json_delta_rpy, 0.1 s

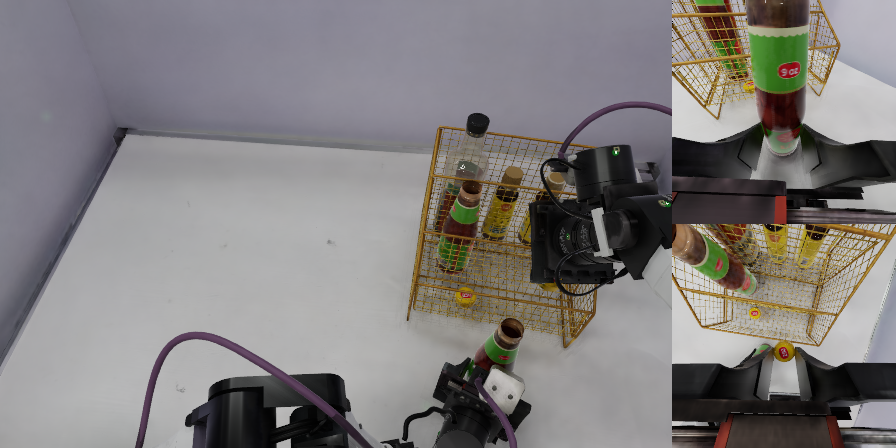R 323 -247 190, 55 3 -84, 7 -100 1, 33. L 235 -185 50, 91 -41 0, -41 -91 -1, 53. Camera -107 -1 777, 64 7 -77, 10 -100 0

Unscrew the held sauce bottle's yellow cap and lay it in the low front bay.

{"right": {"position": {"x": 1.9, "y": -1.0, "z": -2.0}, "rotation": {"roll": 0.1, "pitch": 0.1, "yaw": -1.7}, "grip": 0.00}, "left": {"grip": 0.15}}
